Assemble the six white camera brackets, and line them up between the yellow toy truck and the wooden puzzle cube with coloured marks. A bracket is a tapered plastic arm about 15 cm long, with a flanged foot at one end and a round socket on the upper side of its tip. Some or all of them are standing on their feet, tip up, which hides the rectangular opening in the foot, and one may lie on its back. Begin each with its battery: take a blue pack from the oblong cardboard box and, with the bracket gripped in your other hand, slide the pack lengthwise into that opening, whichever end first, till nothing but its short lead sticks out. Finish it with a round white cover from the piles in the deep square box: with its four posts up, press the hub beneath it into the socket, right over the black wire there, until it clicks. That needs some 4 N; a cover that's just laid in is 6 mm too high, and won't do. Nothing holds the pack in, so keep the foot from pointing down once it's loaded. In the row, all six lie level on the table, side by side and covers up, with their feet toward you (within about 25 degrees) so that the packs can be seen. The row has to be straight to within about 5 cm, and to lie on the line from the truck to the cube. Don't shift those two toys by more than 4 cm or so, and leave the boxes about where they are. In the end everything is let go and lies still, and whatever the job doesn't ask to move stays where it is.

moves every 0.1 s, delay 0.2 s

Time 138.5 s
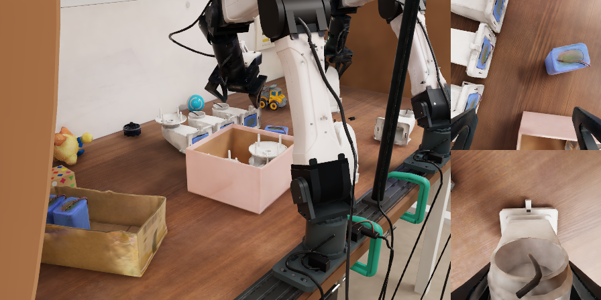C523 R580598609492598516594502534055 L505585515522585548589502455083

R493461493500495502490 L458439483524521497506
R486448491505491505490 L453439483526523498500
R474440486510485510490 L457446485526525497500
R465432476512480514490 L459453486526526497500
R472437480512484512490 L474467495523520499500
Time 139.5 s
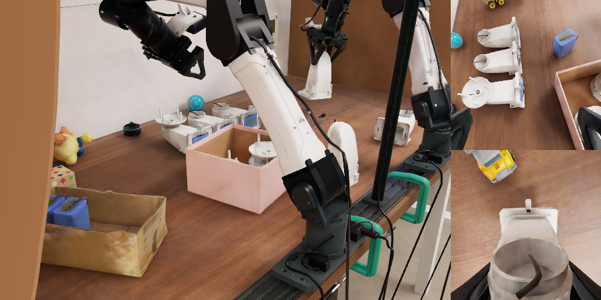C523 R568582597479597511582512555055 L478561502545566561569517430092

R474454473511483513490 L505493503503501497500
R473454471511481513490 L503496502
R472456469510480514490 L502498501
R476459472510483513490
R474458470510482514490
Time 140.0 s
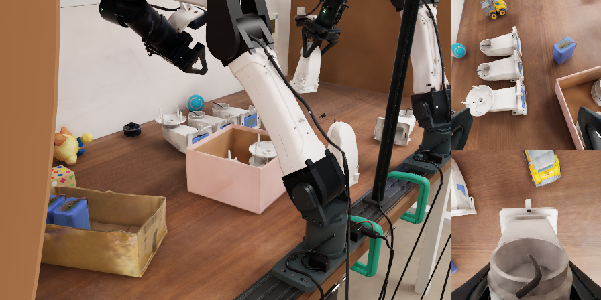C523 R558575588465593511568517571055 L480558503548562562568519429092

R472457467510480515490
R476461471510483513490
R475461468510481514490
R474461466510480515490
R478463470509483513490
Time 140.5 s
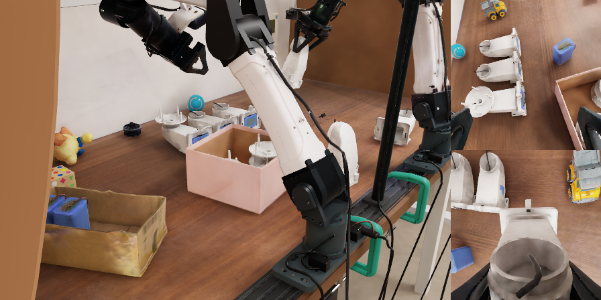C523 R548569579453588507551520584055 L480558503548562562568518429092

R476462467509482515490
R474463465510480516490
R479465468509483514490
R478465465509482515490
R476465463510480516490
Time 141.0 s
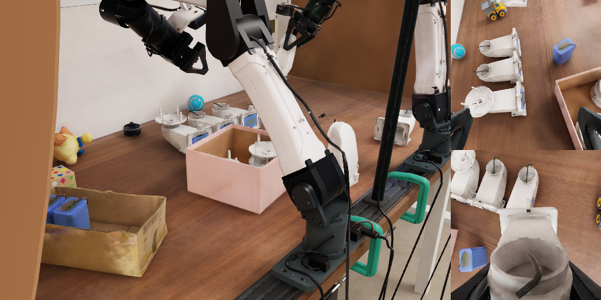C523 R537566569442581500529521593055 L480558503548562562568518429092

R481467468509483514490
R479467465508482515490
R477467463509480516490
R482468467508483514490
R481469464508481515490
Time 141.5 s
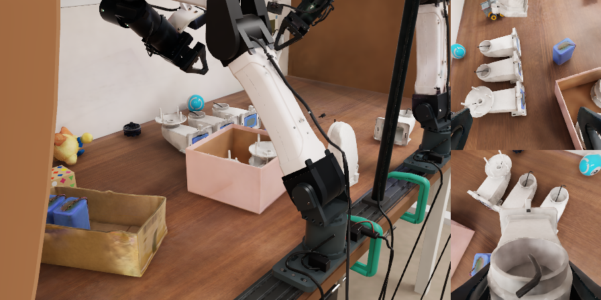C523 R527563560433574493509518598055 L480558503548562562568518429092

R478469463509480517490
R483470467508483515490
R482472463507482515490
R480473463508480516490
R484473467507483514490
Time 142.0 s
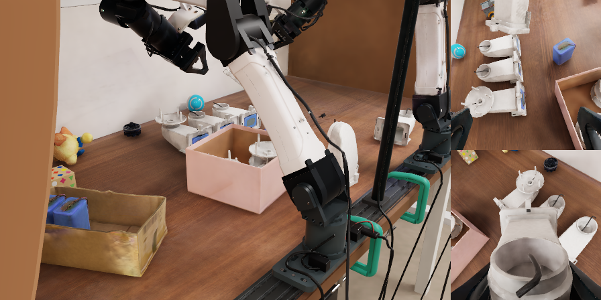C523 R518563550428567482487512598055 L480558503548562562568518429092

R483477465507482515490
R479482464507480516490
R484484468505483513490
R483488465505482512490
R480492465505481513490
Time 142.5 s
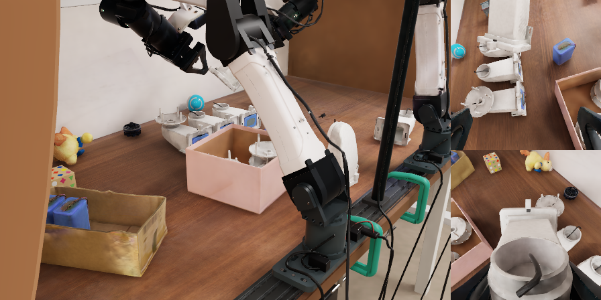C523 R509560538424558471465502594055 L480558503548562562568518429092

R484492469504483512490
R485495468504482511490
R485495470505483512490
R483494469505483513490
R490490476503487510490
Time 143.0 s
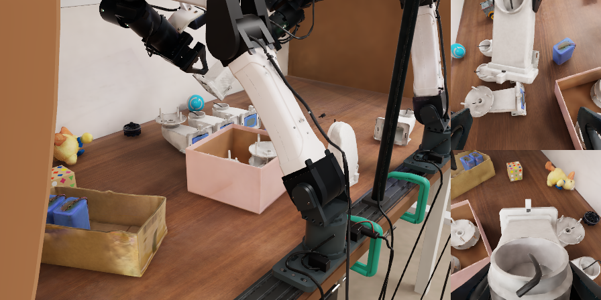C523 R500564529425553459449494586055 L480558503548562562568518429092

R494490479503488509490
R494488482503489509490
R492487481503489510490
R492485482503490510490
R493482485503492510490
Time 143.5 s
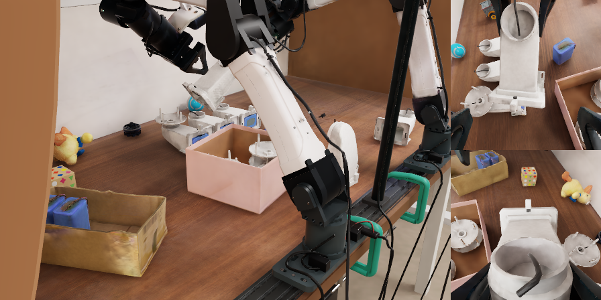C523 R496569523429550451439490579055 L480558503548562562568518429092

R494480486503492510490
R494481487503492509490
R494481487503492509490
R493479488503493510490
R494475490503494510490
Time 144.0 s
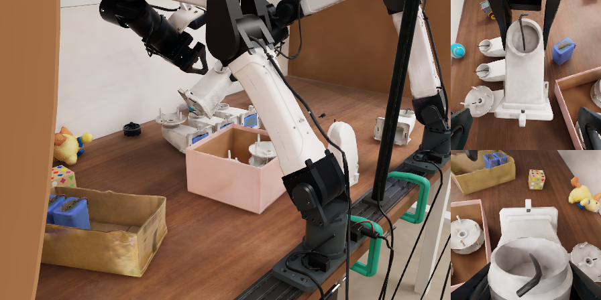C523 R494572519431549447435487575055 L480558503548562562568518429092

R496473492502495509490
R497473493502496509490
R497473494502496508490
R497473494502496508490
R497473493502496508490
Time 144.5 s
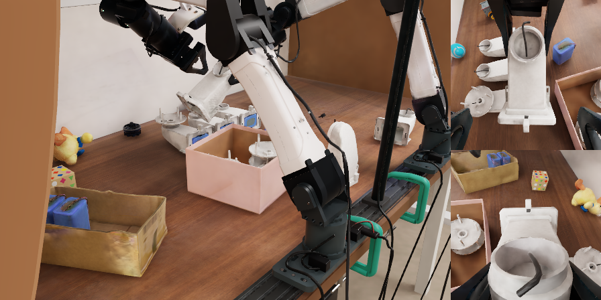C523 R493572518431548446433485573055 L480558503548562562568518429092

R499478494501497506490
R500483496501498505490
R501485498501499504490
R501486499501500503490
R501488500501500503490
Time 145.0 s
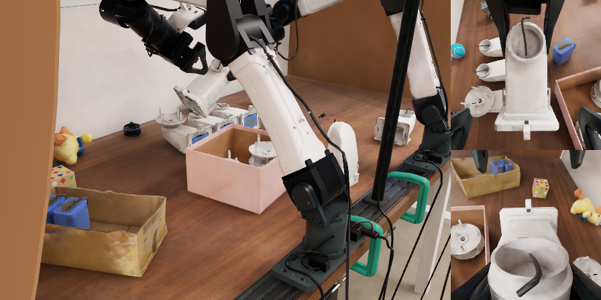C523 R493569517431545444432483571055 L480558503548562562568518429092

R500491500
R500497500
hold
hold
hold
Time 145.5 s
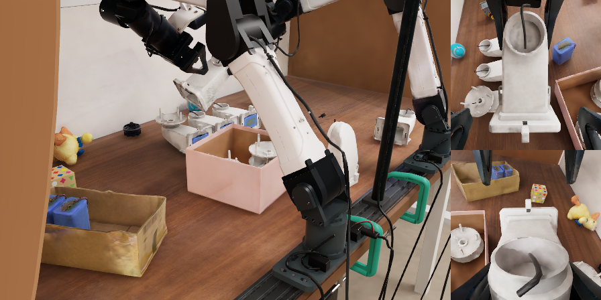C523 R493565517429544444432479570055 L480558503548562562568518429092

hold
hold
R500502501
R501502500
R500502500
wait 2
R501502501 L507511509502501500500
L514519516504501500500
L518519513
L521507509
L516496508503499500500
L515494508504499501500
L514496507
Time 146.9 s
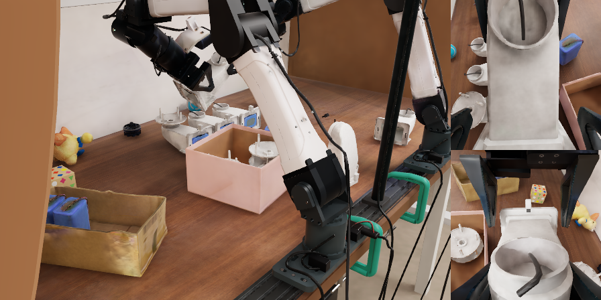C523 R493565517429544444432479570055 L484570510549561562567519428092

L511494502
L509493501
L507492502
L507492503
L508492503
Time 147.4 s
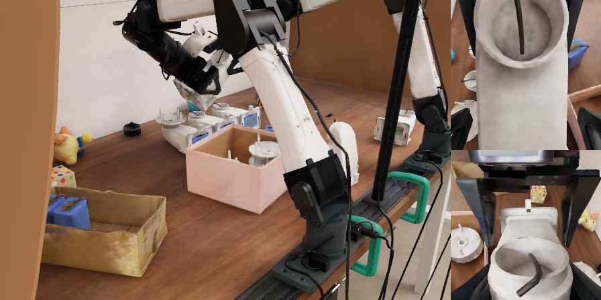C523 R493565517429544444432479570055 L487573513549560563568519429092

L506493502
L506494501501500501493
L506495501501500501493
L506495500501500501486
L505495499502500501489
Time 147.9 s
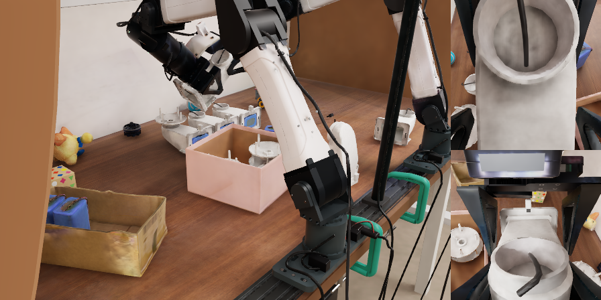C523 R493565517429544445432480571055 L488573515549560563568519429086

L504495498502500501495
R500499498 L504494498
R500498498 L504493497
R500498498 L504493497
R500498499 L504493498
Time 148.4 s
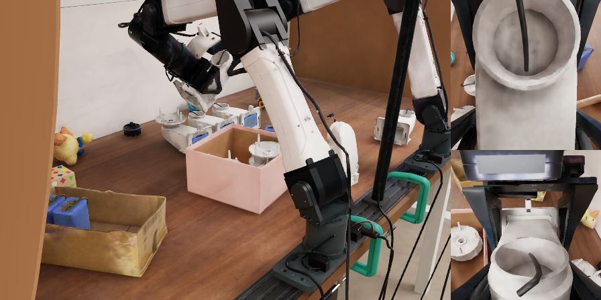C523 R493566517429545445432480571055 L489574515549560563568519429075

L502493499
L501495500
L500497500
L500498499
L500498499
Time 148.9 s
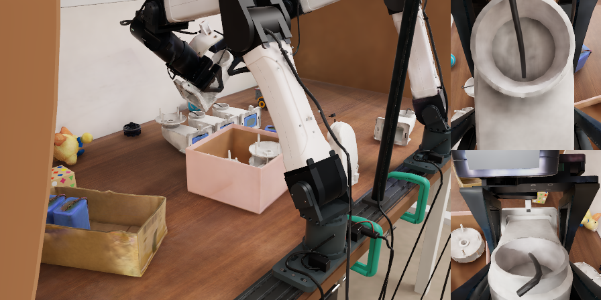C523 R493565516430544444431480570055 L490572515549560563567520429075

hold
hold
hold
hold
L499500500500500500460
L499500500500500500460
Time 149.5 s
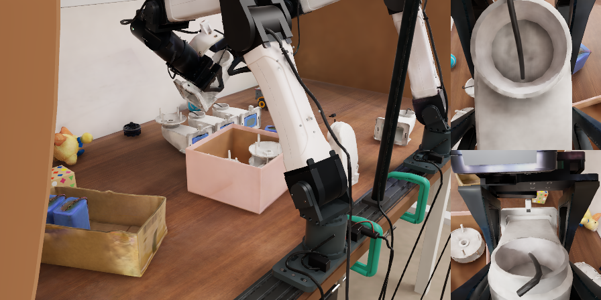C523 R493565516430544444431480570055 L490572515549560564567521429075

L499500500500500500460
L499500500500500500460
L499500500500500500460
hold
hold
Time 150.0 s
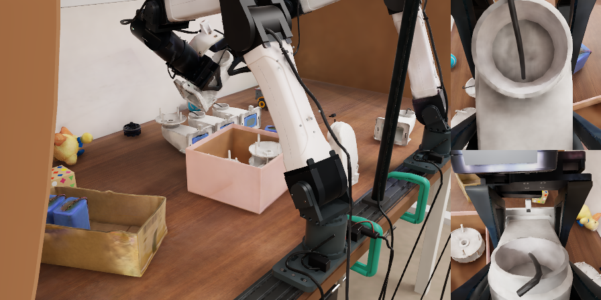C523 R493565516430544444431480570055 L490572515549560564567521429063

R499500501501501500527
R499500501501501500527
R499500501501501500522
hold
R500498499
R500498499
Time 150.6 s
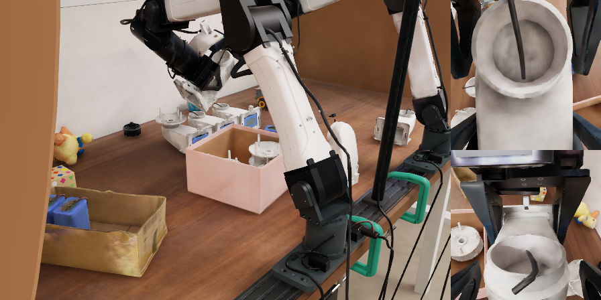C523 R493566517429545445432480571081 L490572515549560564567521429063

R511492507
R522486515
R519485513
R522480517501499504500 L494492492499498499490
R527481516500499502500 L488484484498497497490
R525484515 L486482484499497498490
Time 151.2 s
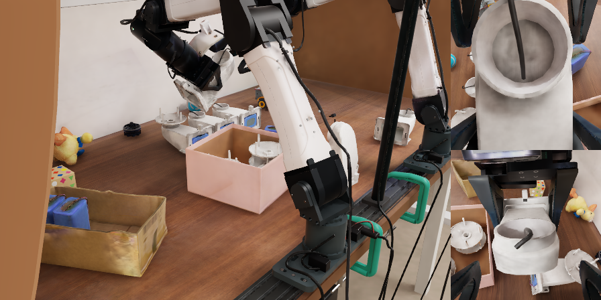C523 R498563521429546446433482572081 L490572514550560563567519429063

R520492511501505500500 L486487490498492496490
R516502503501509497500 L493496494495489491490
R518516498498515491495 L500499496492485487490
R517527499496519485495 L501500495490483484490
R517535500494522482494 L502500494488481483490
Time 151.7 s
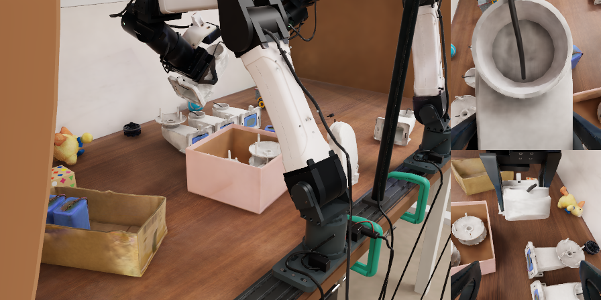C523 R507558526425547454440478577079 L487568511548561563575510434063

R515536499495523482500 L502500494488480482490
R516535498495523482500 L502500493488480482490
R516534499495524482500 L503501493487480482490
R516534501495524482495 L502501493487480482490
R517535501496525482495 L502502494487480483490
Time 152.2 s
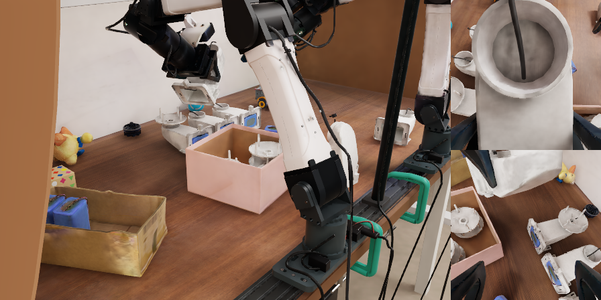C523 R512567525424559472459490591074 L487568510546560565587485453063

R517535501497525483495 L502503494486480483490
R517534501497525484500 L502503493486479483490
R518534502497525484500 L502504494486479483490
R519534503497525484500 L502504494486480483490
R519534503498525483494 L502504494486480484490
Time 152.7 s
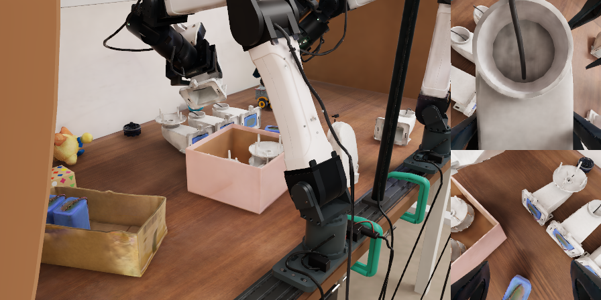C523 R517577525430571490485498599066 L487569508544561566589460478063

R521534502498525483494 L502505494486480484490
R522536502498525483500 L503504493486480484490
R523538502498525483500 L502504493486480484490
R520541502498519483500 L502504494487481486490
R517544502498514483500 L501504495488484488490
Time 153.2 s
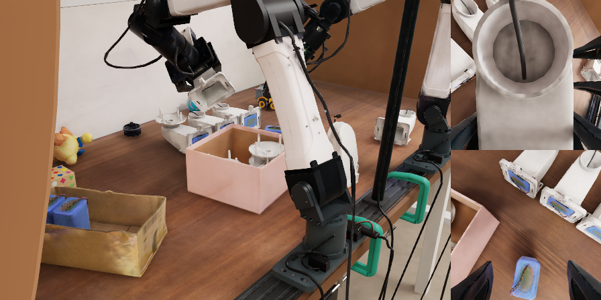C523 R522585525442581506512501599061 L488570507541563566581441506063

R515547501497509484500 L502505495490487490490
R514542500498506486500 L502504496492489492490
R512531498498503489500 L503505495491487490490
R511525497499502491500 L504505495489485488490
R511522496499501492500 L504505495487483486490
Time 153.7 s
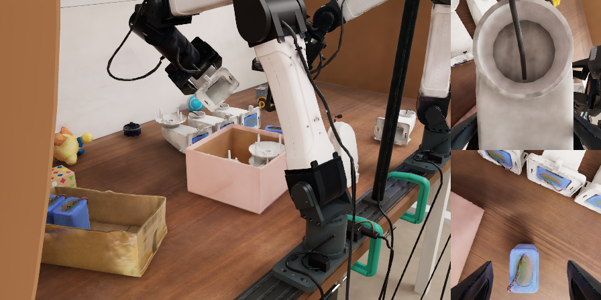C523 R524593526452587511524501597061 L487571505540564565569432525063

R511520496499501492500 L504505495487482486490
R511521497499501492500 L505505494486481485490
R510520497499500493500 L506505494486481485490
R509517497499500494500 L505505494486481484490
R506511498499500496500 L505506494486481484490
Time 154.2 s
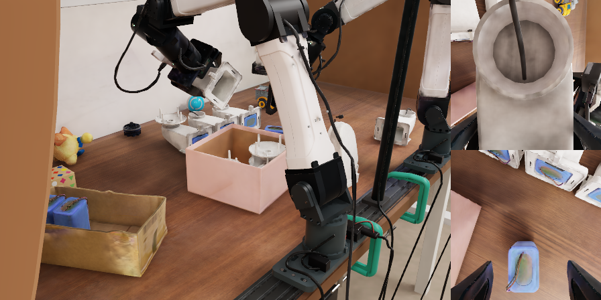C523 R525596526456589510525501597061 L488572504538567564548426548063

R503505499 L505506494485481484490
R501502500 L506506494485481484490
L506506493485481484490
L506506493485480484490
L507507492484480484490
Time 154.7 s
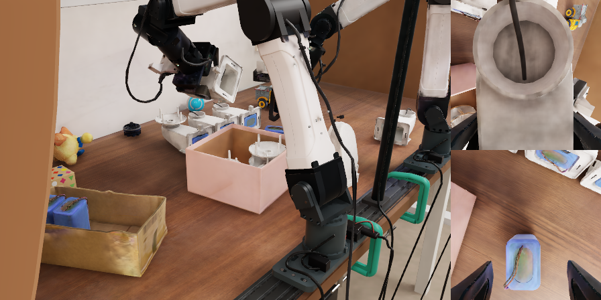C523 R526599525459591510525501597061 L489573503538568562520428566063

L507507492484480483490
L507507492485481483490
L506507492485481483490
L506506493488486488490
L505505494492491493490
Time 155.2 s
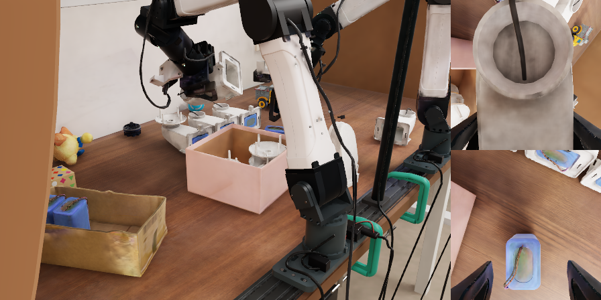C523 R527599525459591510525501597061 L490575501539570560490439578063

L504505495494495497490
L504505495495497499490
L503505495496498500490
L503505496497499501490
L503504496
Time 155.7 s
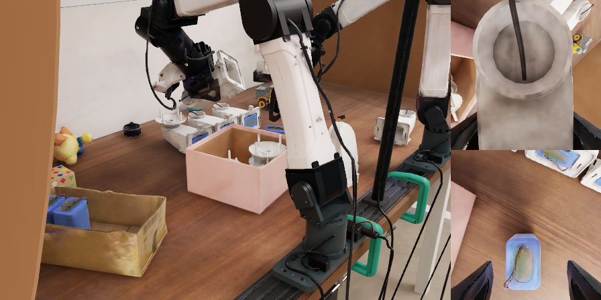C523 R527599525459591510525501597061 L491575500539571559480444580063

L502502498
hold
hold
hold
hold
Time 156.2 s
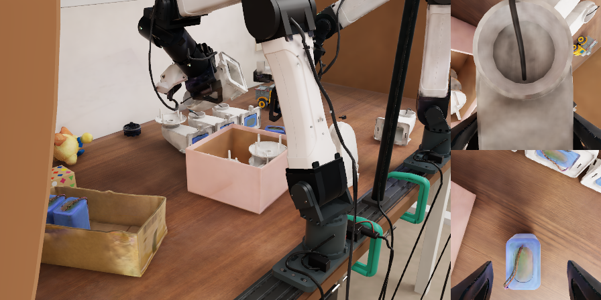C523 R527599525459591510525501597061 L492576499538573557480446582063

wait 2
R498507497
R496514495500501500500
R498519494499501498500
R502519495499501496500
R503518498500501495500
R503518499500501495500
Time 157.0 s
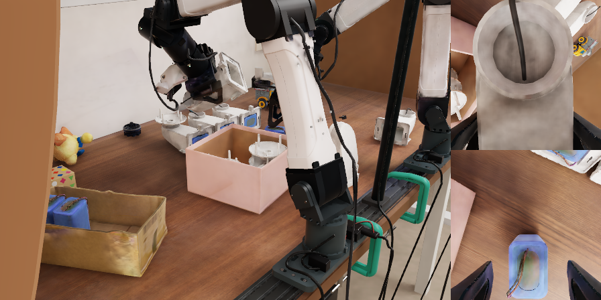C523 R526604524462592508525502597061 L492576499538573557480446582063

R502516500500501496500
R502512500
R500506501501500499486
R500503501501500500486
R499501501501500500494
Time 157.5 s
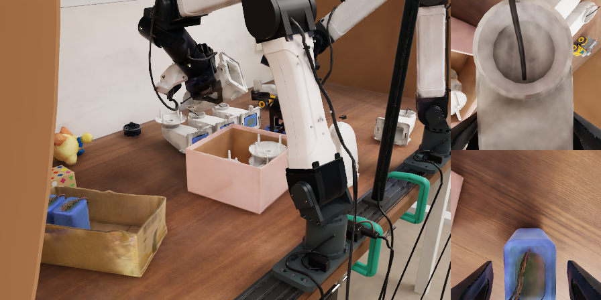C523 R528610523467594507526502597053 L492576499538573557480446582063

hold
hold
hold
R499500501501500500460
R499500501501500500460
R499500501501500500464
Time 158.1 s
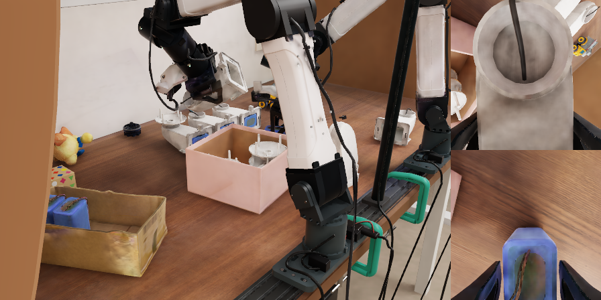C523 R528610523467594507526502597037 L492576499538573557480446582063

R499500501501500500464
R499500501501500500464
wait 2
R497489501501500504490
R494478502502500507490
R494464502502501509490
R494450501502501511490
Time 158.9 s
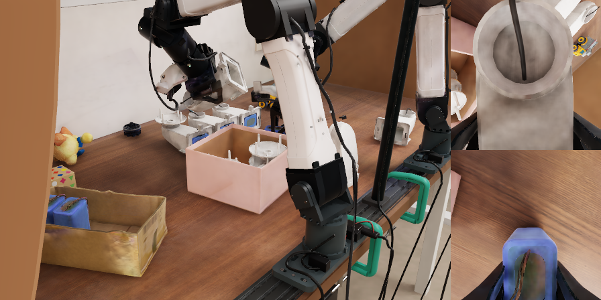C523 R528610523467594508526501597037 L492576499538573557480446582063

R498442500501506516490
R498440501500511521490
R504443500499515523490
R511452499497517522490
R514456498496518521490
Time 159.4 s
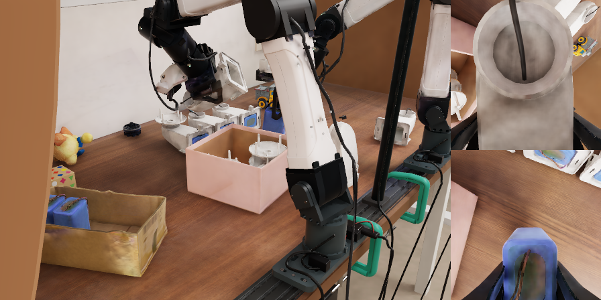C523 R528594524453587513533503594037 L492576499538573557480446582063

R513456498495518522490
R512455499495519523490
R513455500495519523490
R514456500495519523490
R515456500495520523490
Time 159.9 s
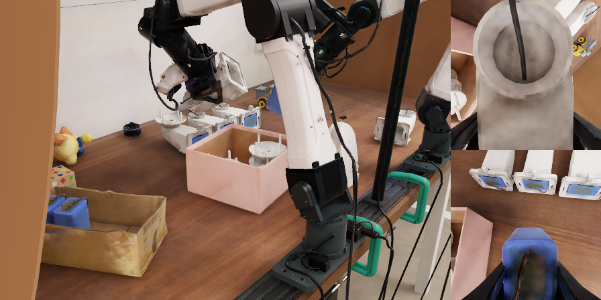C523 R534580523436573523550517585037 L492576499538573557480446582063

R514459501496519521490 L509500511
R513462503496518520490 L519500523
R512467504497516518490 L524501526
R513468504497515517490 L525503527497498498490
R513467504497515518490 L522505527496496498490
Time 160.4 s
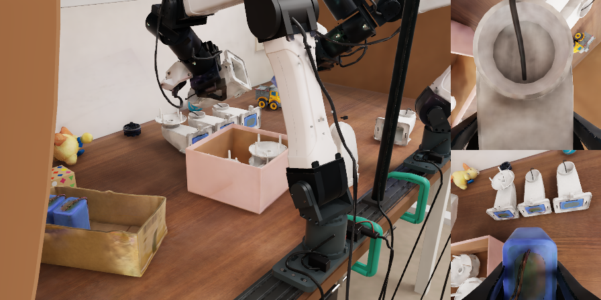C523 R539567523427558535561533573037 L497575506539571559484442580063

R513468504497514517490 L518506526495495499490
R514467504497515517490 L518507528495495499490
R514468504497515517490 L515508531495495500490
R514469505498514517490 L513508532496496500490
R512474506498512514490 L505512524495496500490
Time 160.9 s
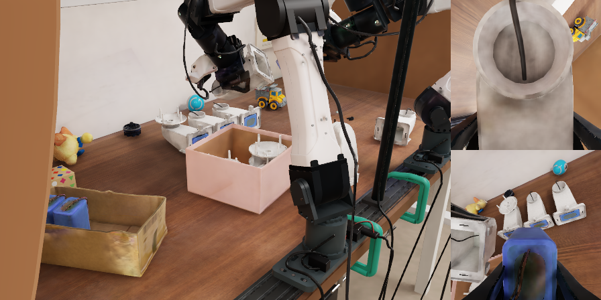C523 R542558522424547545564545562037 L509573516540570559483442580063

R509481506499508510490 L502513520495495500490
R507487505499505507490 L500512520496495501490
R505488503500503505490 L501511520497496501490
R505488502500502505490 L501511519497497501490
R504488502500502505490 L498512517497497501490
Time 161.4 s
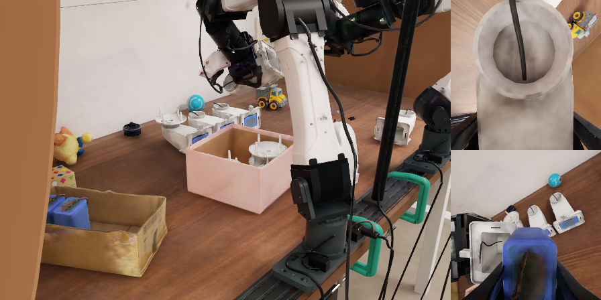C523 R544555523424541551566551556037 L516573523540571558482444581063

R504490501500501504490 L497512516497497501490
R502493500 L497511515497497502490
R500496500 L498511515497497502490
R499497500 L498511515498497502490
R499498500 L496512513498497501490
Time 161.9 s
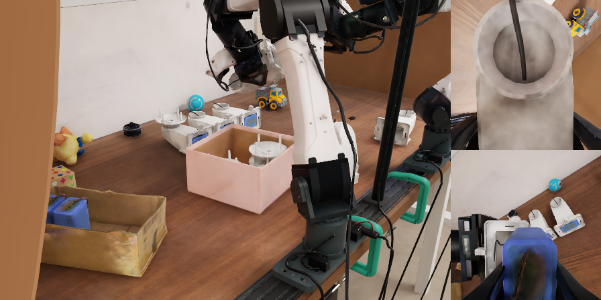C523 R546552524424539552565553555037 L518573526540571558481444581063

R499498500 L494512511497497501490
R499498500 L492512509497498501490
R500498500 L492512508497498502490
L493512507497498502490
L493513507497498502490
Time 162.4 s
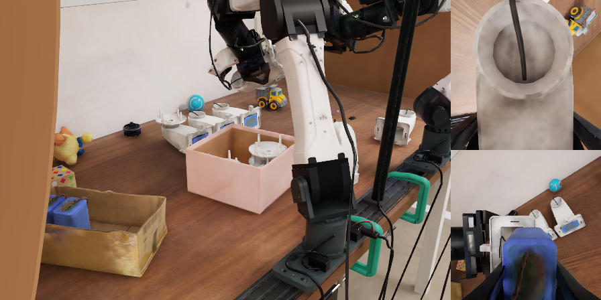C523 R546552524424538552565553555037 L519573528539571559481444580063

R500498500 L495512504497498501490
R500498500 L497507502
L498501501
R499498500
hold
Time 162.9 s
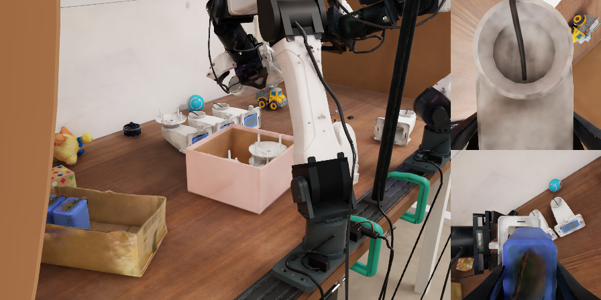C523 R546552524424538552565553555037 L517576530537573558480446582063

R499498499
hold
hold
hold
hold
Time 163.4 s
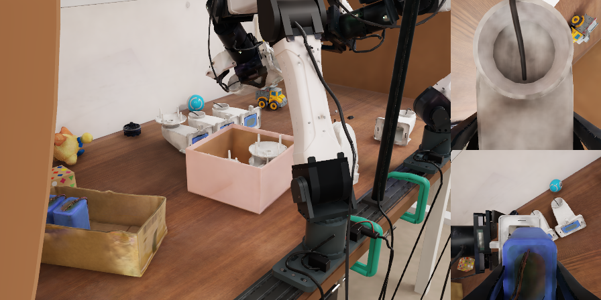C523 R545552523424538552564553555037 L517576530537573558480445581063

hold
R496503499
R491505499499500501490
R488506498
R489509498498499499490
R491510498
R492508498
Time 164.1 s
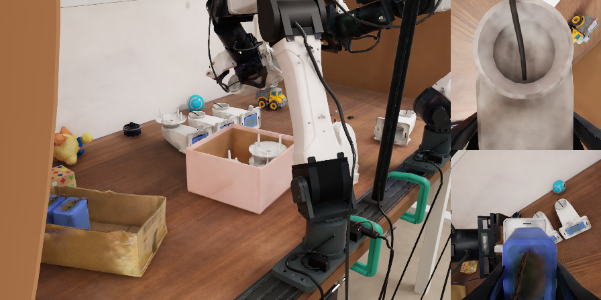C523 R542552523423537552563555555037 L517576530537573558480446581063

R494507500
R494508501
R494510502
R496510501
R499510501
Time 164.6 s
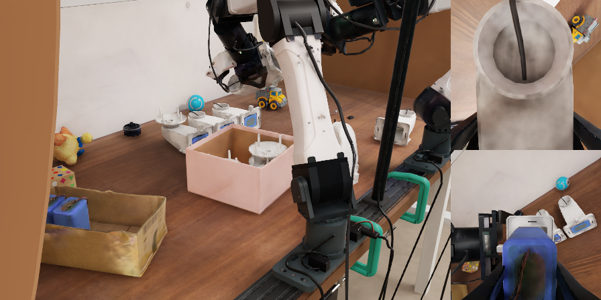C523 R539553523422537550562556555037 L517576530537573558480446582063

R501509502
R501509502
R501509502
R501509502
R501509501
R502508501
R502507500
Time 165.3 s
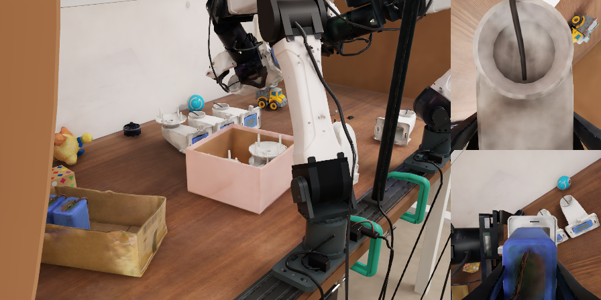C523 R538554523422537550562556555037 L517576530537573558480446582063

R501503500
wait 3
R498502501
R496504502
R494506503
R494508503
